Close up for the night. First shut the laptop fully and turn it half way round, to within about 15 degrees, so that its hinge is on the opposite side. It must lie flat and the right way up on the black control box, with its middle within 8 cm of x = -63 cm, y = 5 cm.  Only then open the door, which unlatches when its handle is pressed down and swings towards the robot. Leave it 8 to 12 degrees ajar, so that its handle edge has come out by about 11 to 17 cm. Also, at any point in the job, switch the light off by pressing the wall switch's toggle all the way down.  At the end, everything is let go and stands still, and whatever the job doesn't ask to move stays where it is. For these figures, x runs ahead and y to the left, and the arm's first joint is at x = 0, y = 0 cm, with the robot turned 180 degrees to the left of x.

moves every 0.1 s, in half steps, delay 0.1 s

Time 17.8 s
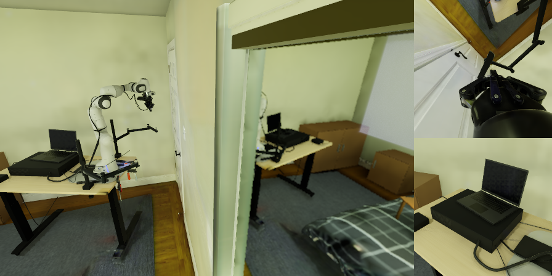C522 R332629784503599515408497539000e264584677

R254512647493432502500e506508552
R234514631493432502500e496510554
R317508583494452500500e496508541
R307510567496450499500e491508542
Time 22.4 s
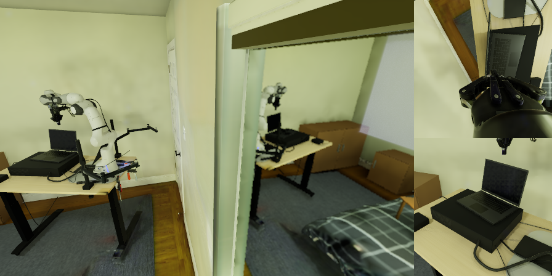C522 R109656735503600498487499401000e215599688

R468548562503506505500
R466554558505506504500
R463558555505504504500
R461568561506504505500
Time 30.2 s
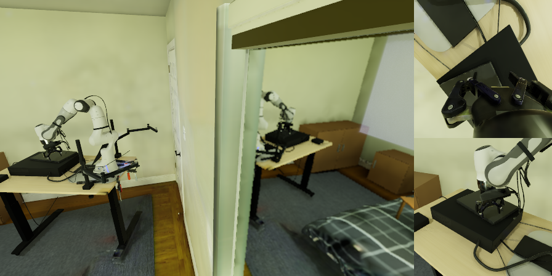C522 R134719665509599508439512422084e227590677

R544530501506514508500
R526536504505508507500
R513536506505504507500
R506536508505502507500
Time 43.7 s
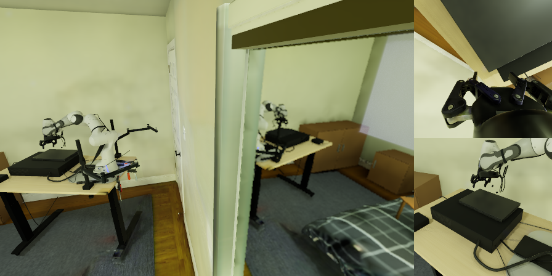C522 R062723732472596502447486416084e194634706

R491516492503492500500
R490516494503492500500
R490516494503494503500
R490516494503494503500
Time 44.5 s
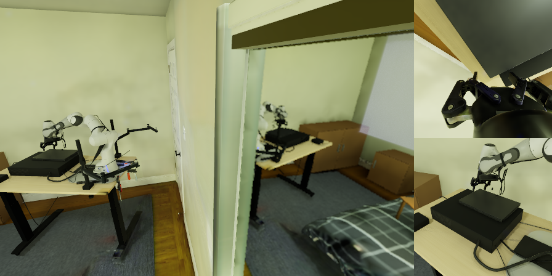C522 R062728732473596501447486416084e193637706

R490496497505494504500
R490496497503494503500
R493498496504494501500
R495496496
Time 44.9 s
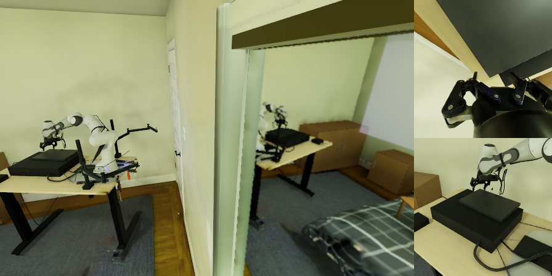C522 R061728732472596502449487415084e192637706

R497496497
hold
hold
hold
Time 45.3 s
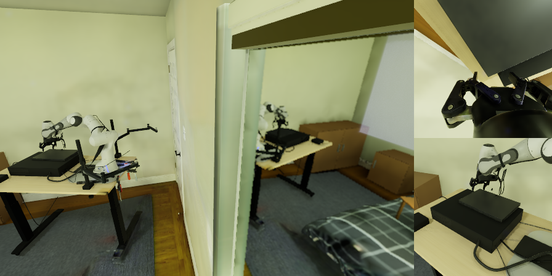C522 R060728731471596503450488414084e192637705

hold
hold
hold
hold
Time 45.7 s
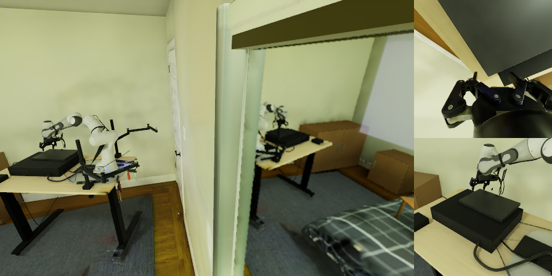C522 R060728731471596503450487414084e192637705

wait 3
R503502490
R503506481498500499500
R502510473
R503512469497500497500
R503510466
R500508466498500499500
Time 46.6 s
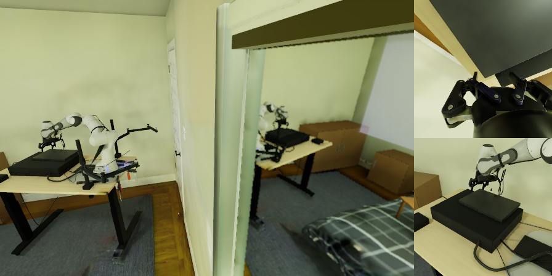C522 R060728728472596502451487414084e191637704

R500504466
R499502465
R496502455498500499500
R496500446
R494500437498498499500e500496494
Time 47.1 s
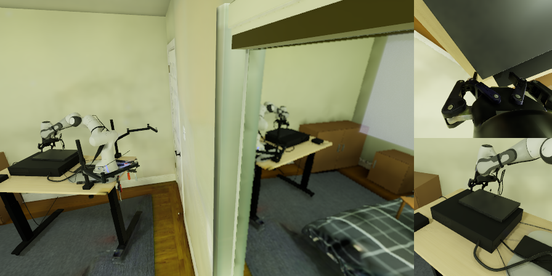C522 R059729727472596502452488413084e191637704

R491498427e500494494
R489498417497496500500
R489498412494494500500
R488500409494492500500
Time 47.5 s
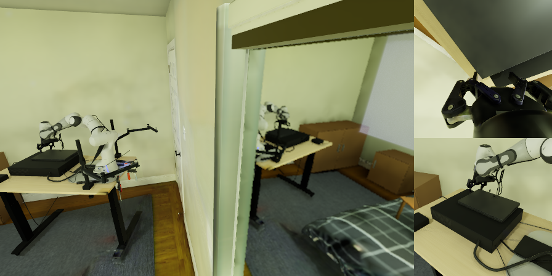C522 R058728724472596503454490412084e191637703

R490502404493490499500
R487506395493486499500
R488508387493482499500
R489510380493480499500
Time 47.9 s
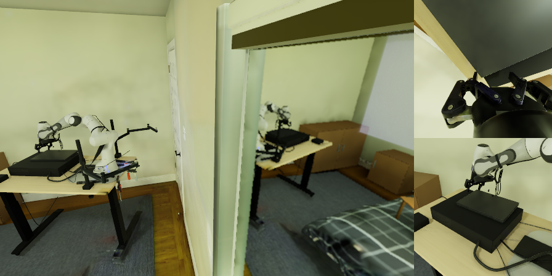C522 R057726719471596503458490410084e191636702

R500500500500500500500
R500500500500500500500
hold
hold
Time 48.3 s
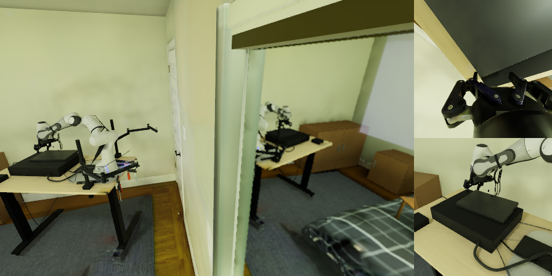C522 R057726718471596502461490408084e191636702

R500508506497502500500
R501516511494504500500
R501520508492504501500
R502524504492502501500
R497522492494500500500
R494516479
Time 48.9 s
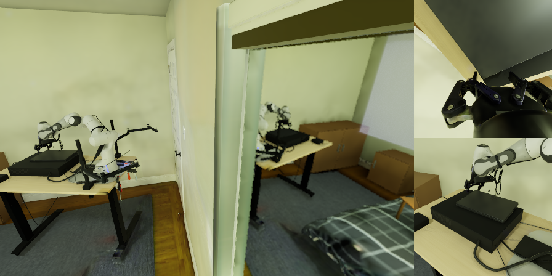C522 R058728719472596501459489409084e191637702

R492512469
R491510464496496502500
R491508458e499510504
R489508448496496502500
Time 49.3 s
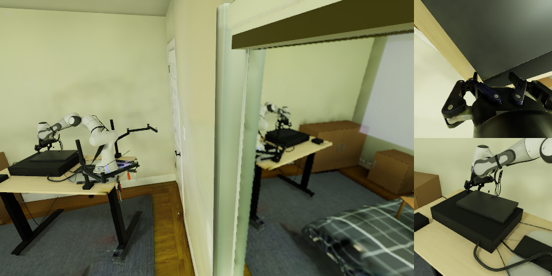C522 R058728718472596501459489409084e191637702

R489508438496496502500
R489506430493496502500
R488506419493494502500
R487506410493492502500
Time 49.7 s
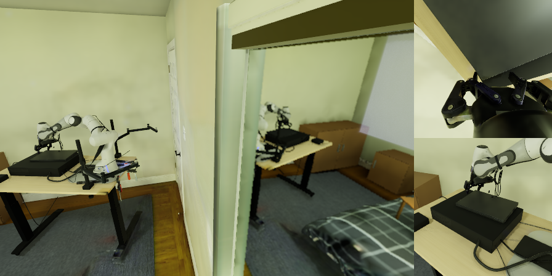C522 R057728717472596502462490408084e190637702

R486508402493490502500
R489508396492486501500
R489510386492482501500
R490512379492480501500
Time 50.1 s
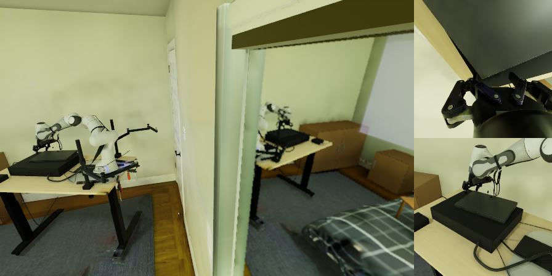C522 R056727713471596501466491406084e190636701

R492514367490478499500e492510494
R495516364490476499500e492510494
R501516367491474498500
R500500500500500500500
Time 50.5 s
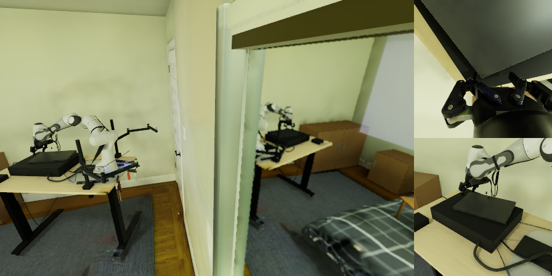C522 R055727706471596499472491404084e190636700

R500500500500500500500
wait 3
R498506509497504500500
R497514513492504501500
R495516509492504501500
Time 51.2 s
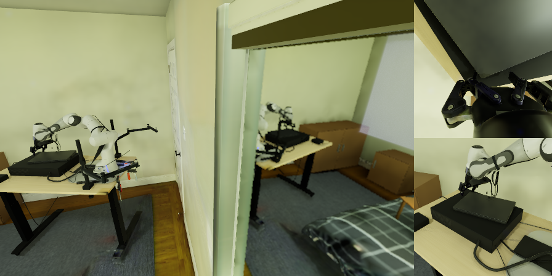C522 R056727706471596498473490404084e190636700

R495518503490502499500
R493516486493500499500
R492514475494496500500
R492512467496496502500
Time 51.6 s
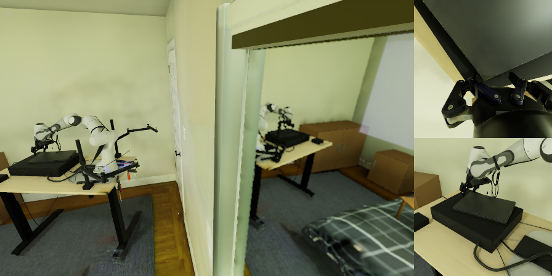C522 R056728706471596497472488405084e190637701

R493510462497494500500
R495512454497494500500
R495512444497494500500e497510503
R496512434497492500500e499508502
R497512424494494500500
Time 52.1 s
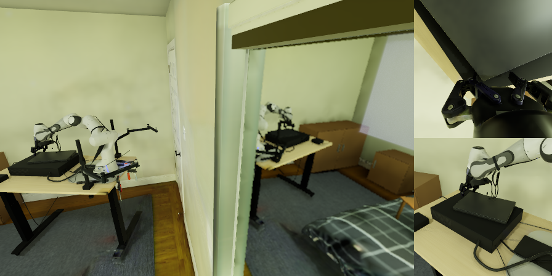C522 R056729706471596498473489404084e190637701

R497512414492492501500
R498512404492490501500
R500512392490486499500
R502512386490482499500
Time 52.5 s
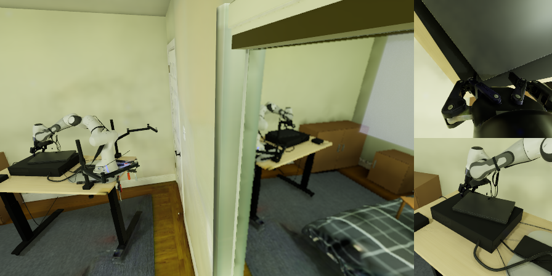C522 R056728703471596498476491403084e190637701

R500500500500500500500
R500500500
hold
hold
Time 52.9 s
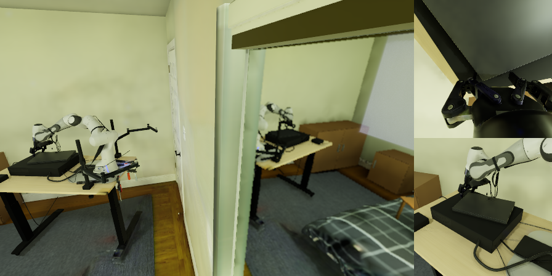C522 R056729703471596498477491403084e190637701

hold
R494502500496490502500
R489504501493480502500
R491504495493478502500
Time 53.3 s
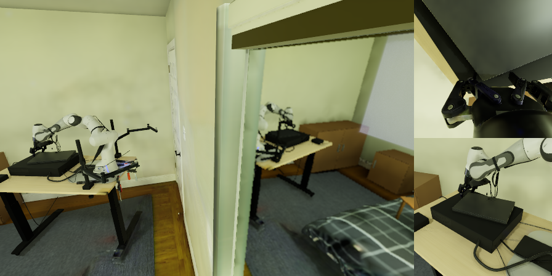C522 R056728703471596497479491403084e190637701

R492506488492482501500
R493508478493486499500
R493508468494490500500
R494506464496492499500
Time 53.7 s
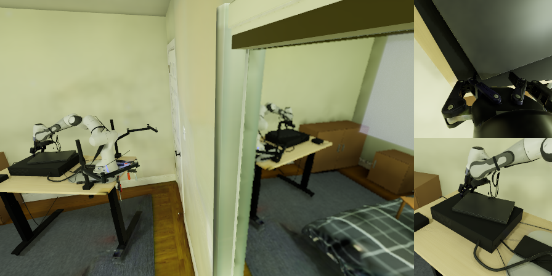C522 R055729702471595494485489402084e190638702

R495506456497492500500
R494506448497490500500
R495506438497490500500
R494506427497488500500
R496506415497488500500
R497506405496486499500e492508494
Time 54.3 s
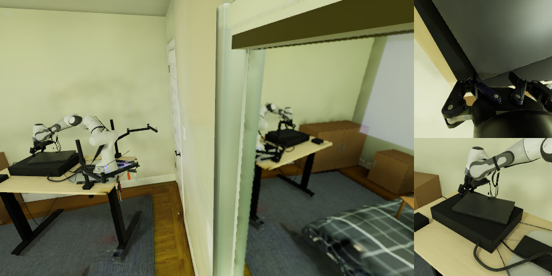C522 R055728701471595494486490402084e190638701

R496506400496484499500e492510494
R499506399496482499500
R503510400493482496500
R508510401493482496500
